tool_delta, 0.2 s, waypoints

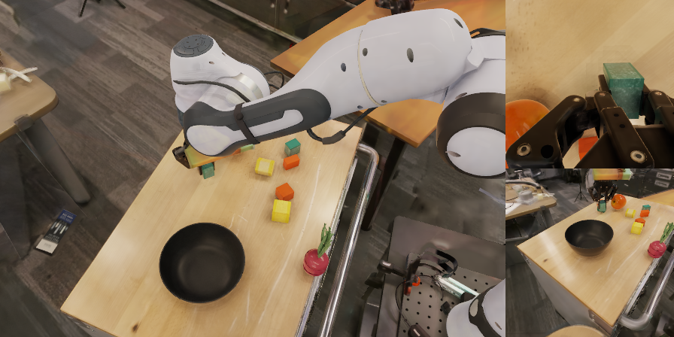R -111 765 573, -2 100 1, -90 -1 -44, 27. Camera 817, 0 80 60, 100 0 0

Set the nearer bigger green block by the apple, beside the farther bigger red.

R504496474502502500474
